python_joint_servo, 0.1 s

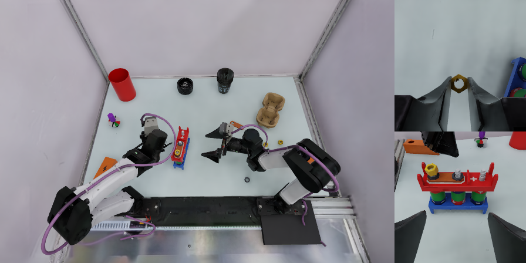R joints 36 90 23 64 -42 -2, 231 5 150, 20 98 -4, 98 -20 0, 87. L joints -36 57 30 -17 -38 -28, 261 234 123, 82 17 -55, 18 -98 -4, 22. Camera -183 30 969, 51 1 -86, 0 -100 -2
right.servo_j([0.631, 1.570, 0.405, 1.111, -0.728, -0.027])
right.gripper.move(0.087)
left.servo_j([-0.621, 0.997, 0.525, -0.305, -0.656, -0.481])
left.gripper.move(0.022)

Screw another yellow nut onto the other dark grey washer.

right.gripper.move(0.088)
left.servo_j([-0.769, 0.984, 0.683, -0.367, -0.476, -0.311])
left.gripper.move(0.009)
